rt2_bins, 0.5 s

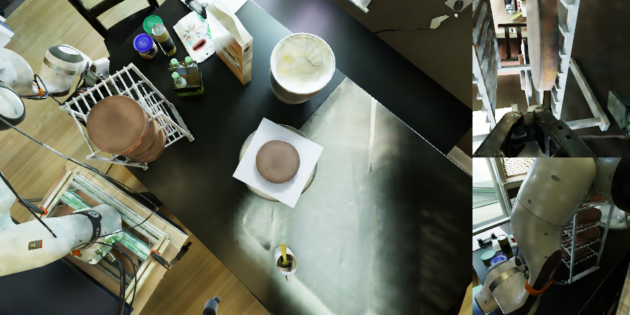R 452 164 86, -6 -98 -21, 2 21 -98, 62. Camera 430 -375 968, 7 9 -99, 54 -84 -4

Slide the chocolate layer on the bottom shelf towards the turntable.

0 122 115 128 129 128 128 75
